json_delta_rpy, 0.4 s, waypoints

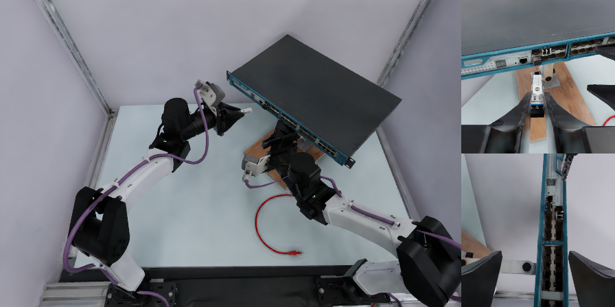R 384 -103 277, 92 39 -5, 8 -6 99, 74. L 431 7 325, 49 -87 3, -87 -50 -5, 13. Camera -124 20 925, 56 2 -83, -2 -100 -3

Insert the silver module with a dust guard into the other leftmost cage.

{"right": {"position": {"x": 5.3, "y": -20.8, "z": 15.3}, "rotation": {"roll": -1.7, "pitch": -6.2, "yaw": -0.6}}, "left": {"position": {"x": 3.1, "y": -10.3, "z": -2.2}, "rotation": {"roll": 0.3, "pitch": 2.4, "yaw": -0.9}, "grip": 0.00}}
